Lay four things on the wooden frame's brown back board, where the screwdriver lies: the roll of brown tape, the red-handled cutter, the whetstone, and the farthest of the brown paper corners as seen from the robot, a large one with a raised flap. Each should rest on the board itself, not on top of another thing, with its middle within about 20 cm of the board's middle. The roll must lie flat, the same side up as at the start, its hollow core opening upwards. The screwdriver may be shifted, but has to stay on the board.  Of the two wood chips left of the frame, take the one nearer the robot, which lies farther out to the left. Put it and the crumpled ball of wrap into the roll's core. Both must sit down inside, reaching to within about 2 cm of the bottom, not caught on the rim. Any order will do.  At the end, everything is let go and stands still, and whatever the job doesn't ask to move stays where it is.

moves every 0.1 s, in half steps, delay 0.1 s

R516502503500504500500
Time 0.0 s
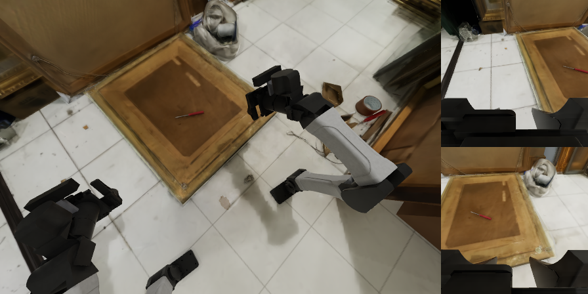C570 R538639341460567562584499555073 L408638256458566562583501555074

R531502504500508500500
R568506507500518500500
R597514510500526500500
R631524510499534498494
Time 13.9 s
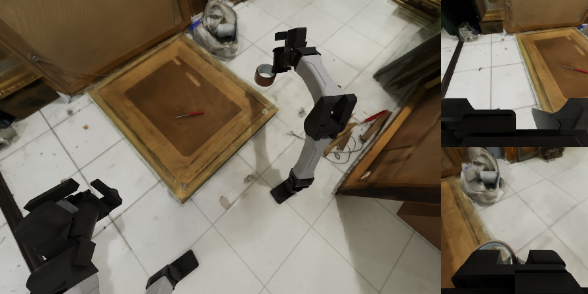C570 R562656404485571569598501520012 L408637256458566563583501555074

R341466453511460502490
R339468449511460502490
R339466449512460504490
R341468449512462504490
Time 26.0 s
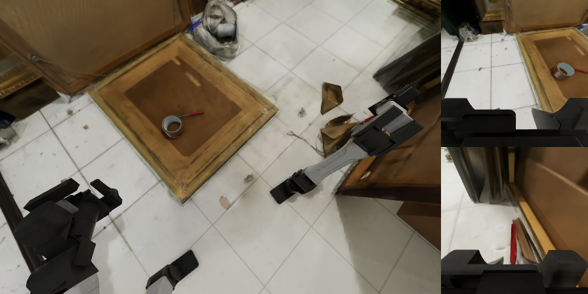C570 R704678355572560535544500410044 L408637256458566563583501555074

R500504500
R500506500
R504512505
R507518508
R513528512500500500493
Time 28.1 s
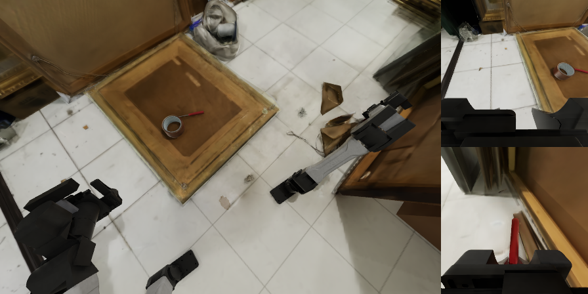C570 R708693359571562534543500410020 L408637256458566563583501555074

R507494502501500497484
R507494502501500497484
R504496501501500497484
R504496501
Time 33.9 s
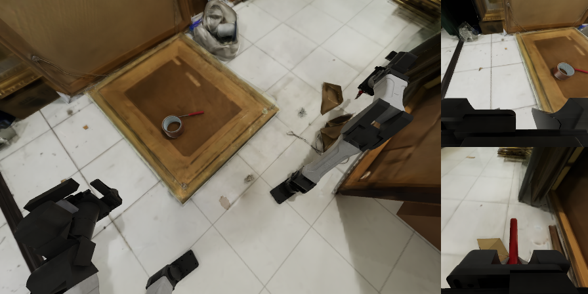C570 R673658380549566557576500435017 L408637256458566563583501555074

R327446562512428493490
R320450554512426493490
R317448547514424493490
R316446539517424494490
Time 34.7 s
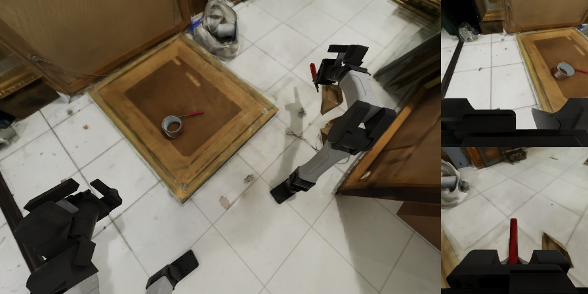C570 R616658393497566575600503501017 L408637256458566563583501555074

R311464496516422498490
R311466489515420501490
R313468476515420501490
R314472467513420502490
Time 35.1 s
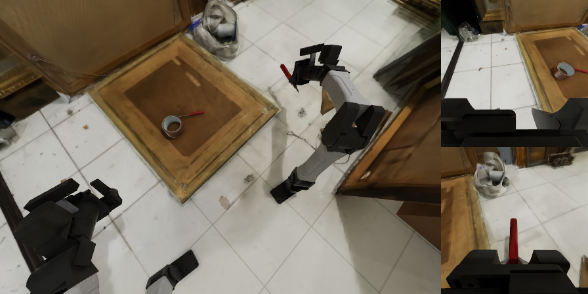C570 R587659393468564570592504539017 L408637256458566563583501555074

R315480454511420502490
R319484446510420503490
R321492441508420504490
R323500440506420504490
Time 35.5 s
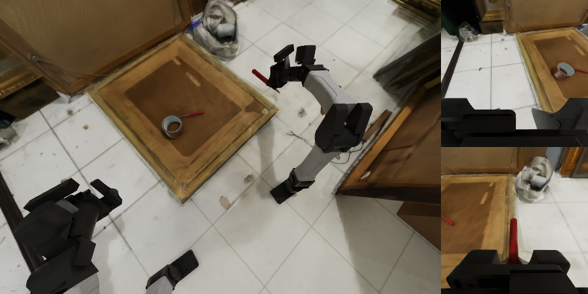C570 R558659388443562554570503571017 L408637256458566563583501555074

R325508440506422504490
R329510438506426504490
R331510431506430504490
R334508428506432506490
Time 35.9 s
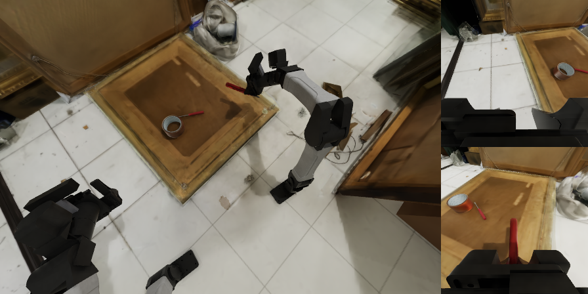C570 R527665377425562524534504594017 L408637256458566563583501555074

R338508427506436506490
R343512423505440507490
R354512425505446507490
R364512428505450507490
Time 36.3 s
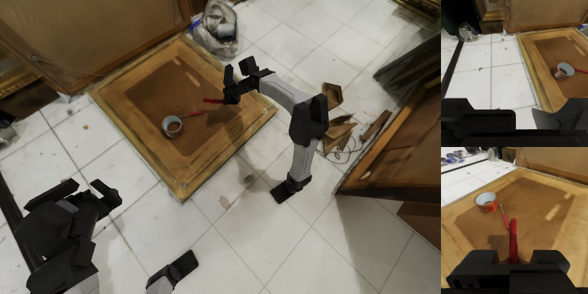C570 R501670364421562500503504600017 L408637256458566563583501555074

R390522444503460508490
R412532462503470508490
R447540483503482508490
R467540501505490507490
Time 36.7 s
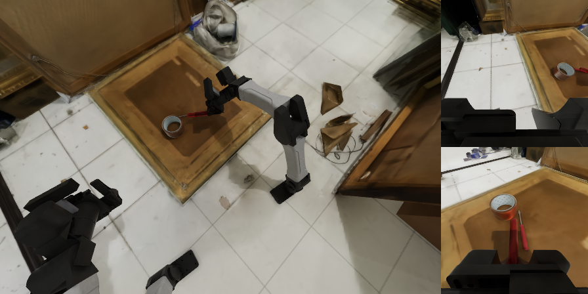C570 R486677355423562486486506599017 L408637256458566563583501555074

R479524514508494510490
R483518512508494510490
R486514509505494509490
R489512506505494509490
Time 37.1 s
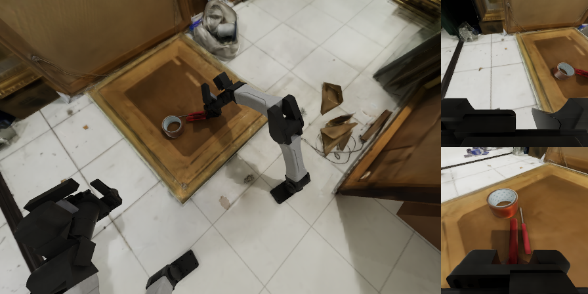C570 R484684356423562485485505599017 L408637256458566563583501555074

R491504503503496508490
R494500500503496508490
R496498501502496506514
R496498499501496504514
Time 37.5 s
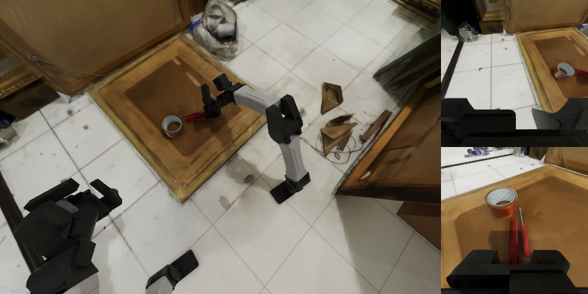C570 R483685357422560485484504599017 L408637256458566563583501555074

R497498499501496504514
hold
hold
hold
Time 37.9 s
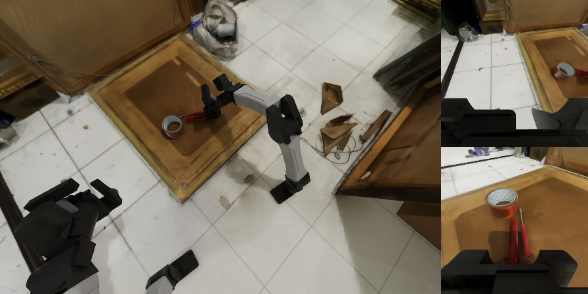C570 R483685357421560485483503599030 L408637256458566563583501555074

hold
hold
hold
hold
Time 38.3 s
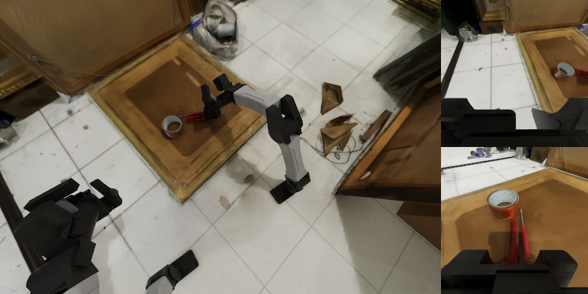C570 R483685356421559484482503598030 L408637256458566563583501555074

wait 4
R500484500
R500466500
R507438502
R512408504
R536386511
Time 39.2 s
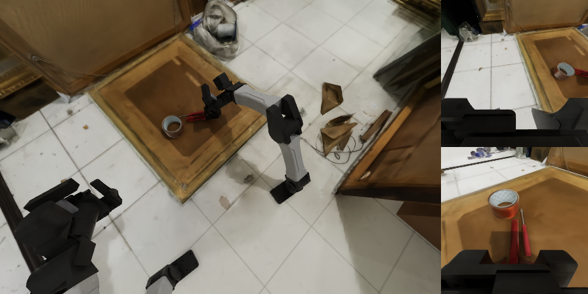C570 R484683356422560483482504598030 L408637256458566563583501555074

R557374511503502501500
R585374512503508501500
R598376513505514502500
R623392517507530502500
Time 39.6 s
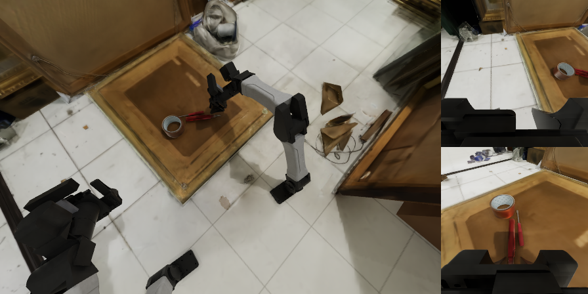C570 R492672360421560486486505599030 L408637256458566563583501555074

R642418517504544501500
R661442523504558499500
R664450543506568498500
R664450554510572498500
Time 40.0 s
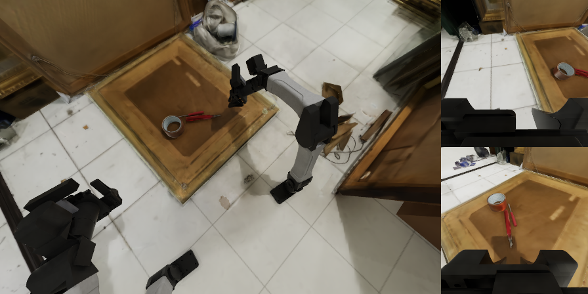C570 R517663363421561503508506599030 L408637256458566563583501555074

R663448558512574498500
R666448553511574496500
R668450548511576496500
R671452538511578494500
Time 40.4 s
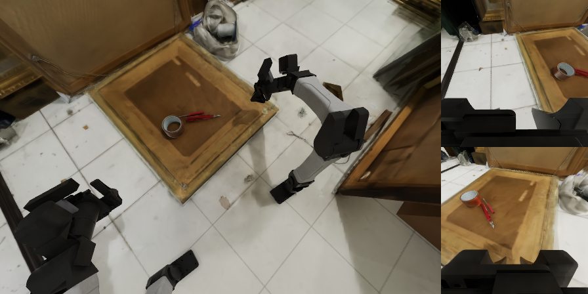C570 R544661370429562532545505589030 L408637256458566563583501555074

R674456529509578495500
R675458520509578495500
R677458515509580495500
R679462506507580495500
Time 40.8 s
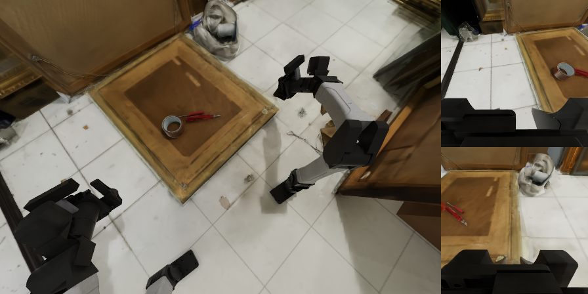C570 R573658374449563558576502565030 L408637256458566563583501555074

R678462500507580495500
R679462491509580495506
R679462484508580493506
R678462481508580493506
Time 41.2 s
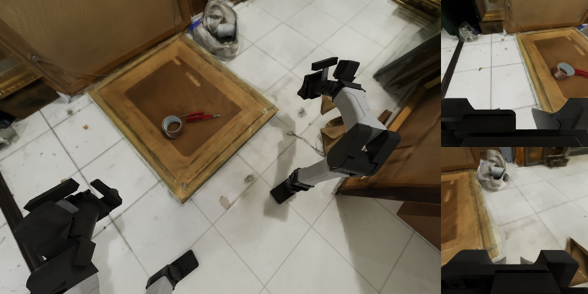C570 R602657374477564573595500530034 L408637256458566563583501555074

R678462481508580493500
R679464478508580493500
R681468477508578493500
R685480476508576493505
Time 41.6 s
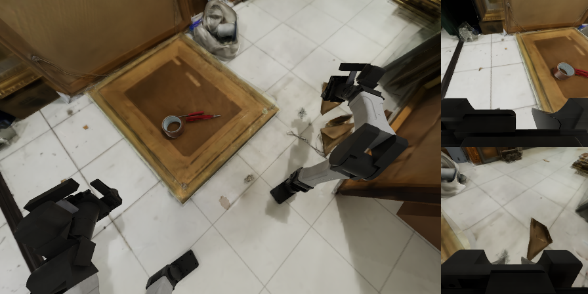C570 R634656368513564575599496486036 L408637256458566563583501555074

R683492472508574493505
R678504464506570494500
R675510460508566493500
R671516455507560491500
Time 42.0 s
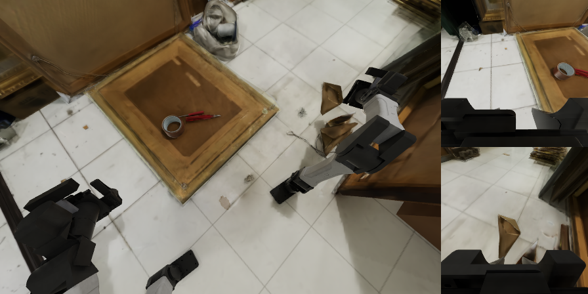C570 R658661362536565567590495456040 L408637256458566563583501555074

R667520450509558490500
R654526451509550490500
R644526452509544488500
R624520462509538488500
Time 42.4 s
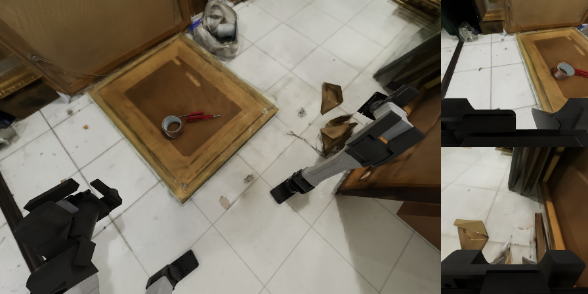C570 R685673351555566552572494431040 L408637256458566563583501555074

R612512468510532488500
R592500478510526488500
R579492484510522488500
R561482493509518488500
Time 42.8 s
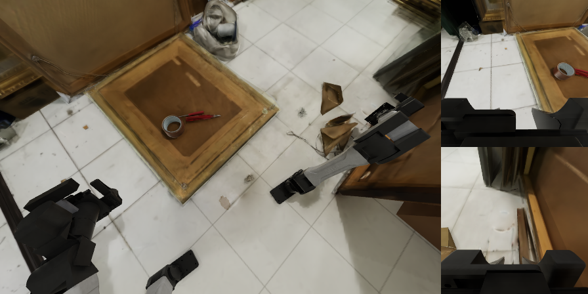C570 R698680345561565545564494423040 L408637256458566563583501555074

R547476500507514489500
R532472506507510491500
R524470506505508492500
R518472504506506494500
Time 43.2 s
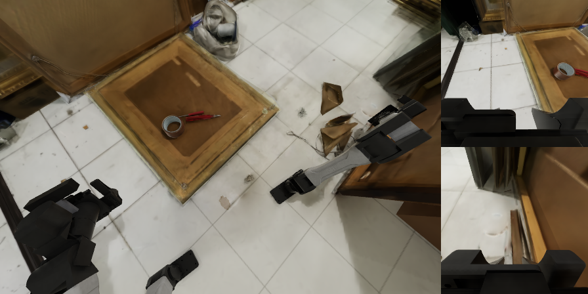C570 R702682344564563544560493421040 L408637256458566563583501555074

R518474504504506494500
R517474505504506494500
R517474505504506494500
R514478503504506494500
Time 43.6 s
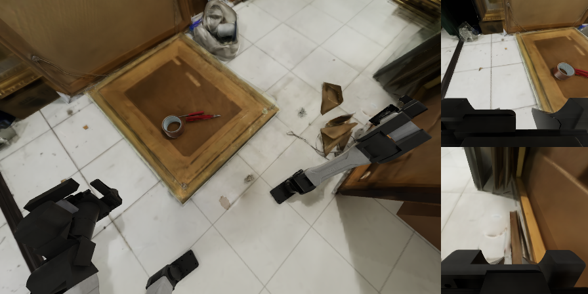C570 R703680344566562543560493420040 L408637256458566563583501555074

R507486502
R502494499
R500496500
R500496500
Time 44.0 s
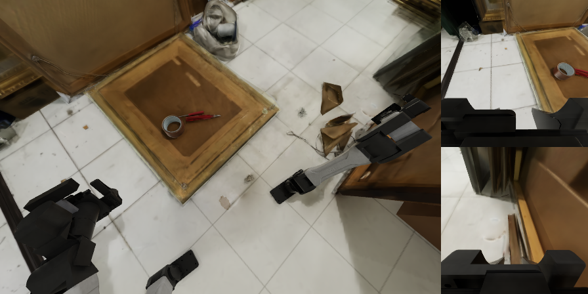C570 R705679344568560543557493418040 L408637256458566563583501555074

R499496503
R499496503
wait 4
R505500502
R511502507
R522508513
R528520520
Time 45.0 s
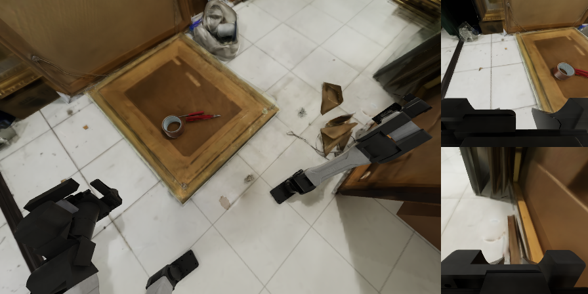C570 R707677345569558543557493418040 L408637256458566563583501555074

R530542519
R529556515496500508500
R526562512496502508500
R523560511496502506500
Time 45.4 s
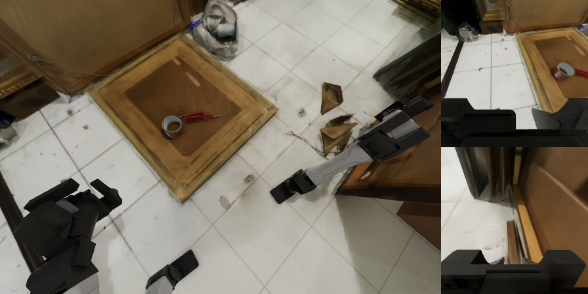C570 R712681349569558543557493418040 L408637256458566563583501555074

R517556505498502505500
R516554503
R513546502
R513540500
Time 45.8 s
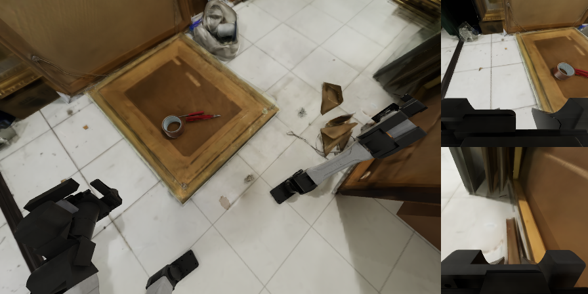C570 R714687350568560542557493418040 L408637256458566563583501555074

R510532498
R509526497
R508522497
R505520496
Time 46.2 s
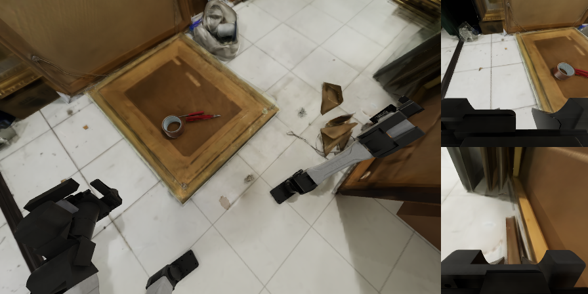C570 R715690350569559542557493418040 L408637256458566563583501555074

R505520496
R502520495
R502522495497496503500
R501524497497492503500
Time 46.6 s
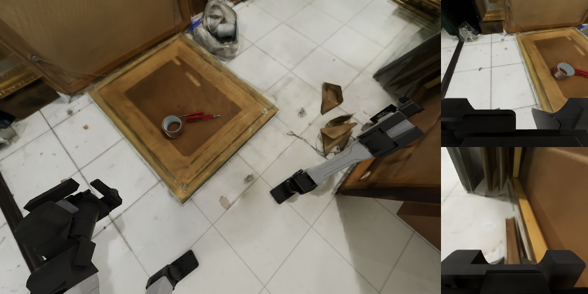C570 R715690350569559543557493418040 L408637256458566563583501555074

R499524498497488503492
R496520499497486503492
R493512505498484501490
R492508507498484501500
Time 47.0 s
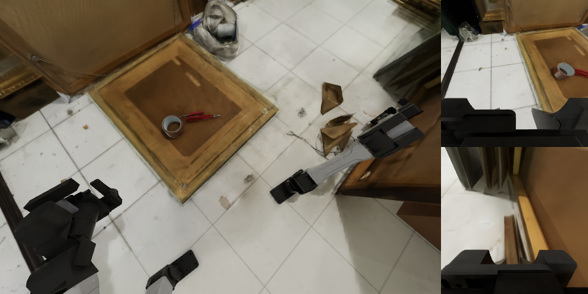C570 R716692349567560544559494419031 L408637256458566563583501555074

R493508505498488501470
R493510505498490501474
R494510502498492501477
R494510502498494501477
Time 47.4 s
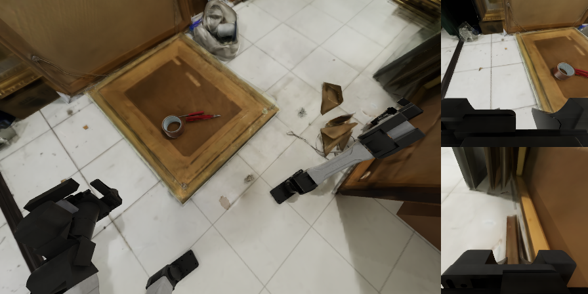C570 R716692350566559547561494421024 L408637256458566563583501555074

R494510500498496501478
R494510500
R494510500
R494510500
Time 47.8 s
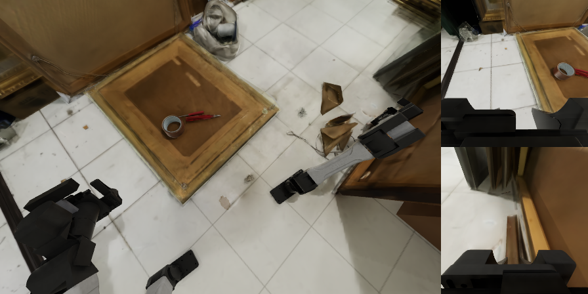C570 R716692350565559547563493422024 L408637256458566563583501555074

R494494500
R492478503
R489448506
R488418509499500504490
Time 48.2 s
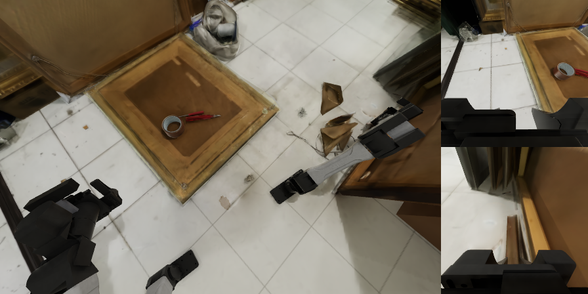C570 R716692350565559548563493422023 L408637256458566563583501555074

R485378512502500506490
R487336517508500504490
R492342520510500498490
R497354522514500491490
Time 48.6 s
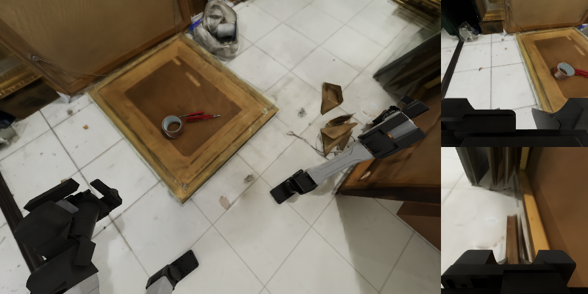C570 R714687350559567545564496423023 L408637256458566563583501555074

R498340524515502488490
R496328525516502490490
R498340524517502489490
R504356522518502485490
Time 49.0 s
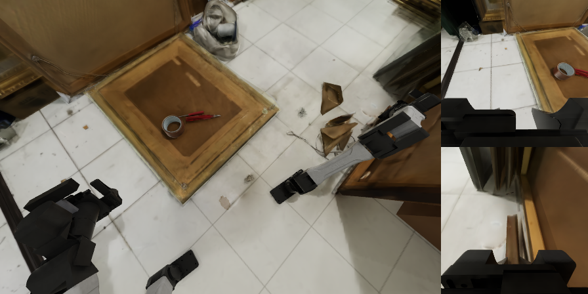C570 R713678352558567547565497424023 L408637256458566563583501555074

R498364518517502488490
R494362519516502490490
R499358520516502490490
R501364521517504488490
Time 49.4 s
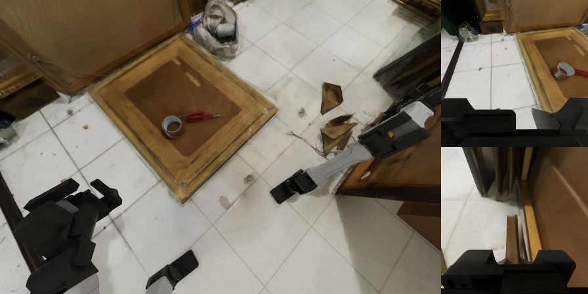C570 R713671352557567548565499424023 L408637256458566563583501555074

R498386518515504488490
R494410513513504489490
R493420511512502491490
R498416511513504489490
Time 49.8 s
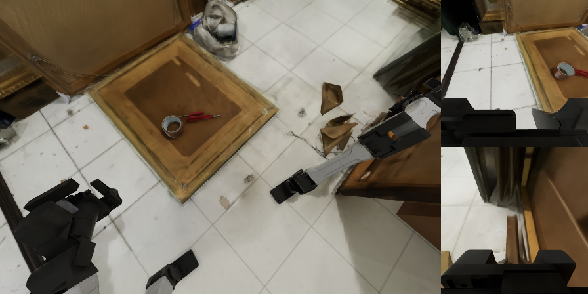C570 R713667353557566548565499424023 L408637256458566563583501555074

R500414511512504487490
R502414512512504487490
R502414510512502487490
R505418509512502485490
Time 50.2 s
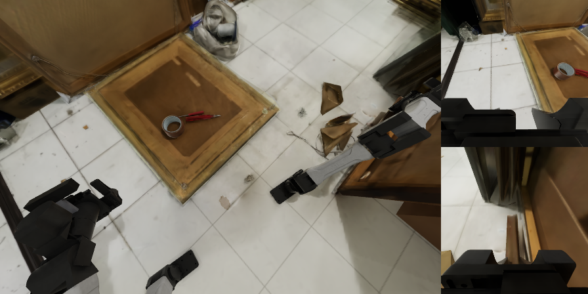C570 R712666354557566549565501424023 L408637256458566563583501555074

R506434504509502488490
R507462502505502492490
R504496501
R502524499
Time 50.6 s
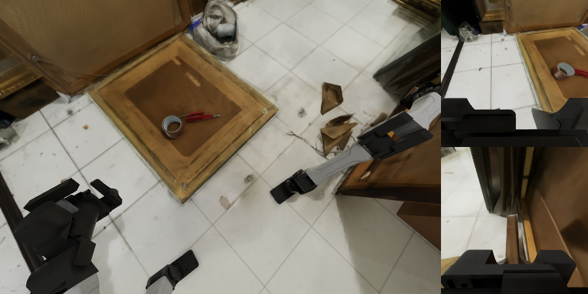C570 R713653355562558552564501423023 L408637256458566563583501555074

R499534498496500506490
R499532498496500506490
R499532498496500506490
R499532498496500506490
R499530498
R500528500
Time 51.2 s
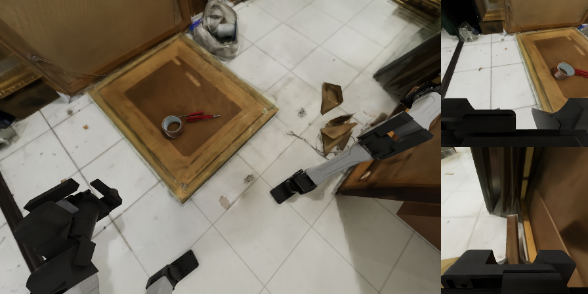C570 R713654355562559552564501423023 L408637256458566563583501555074

R502524499
R500518500
R500510500
hold
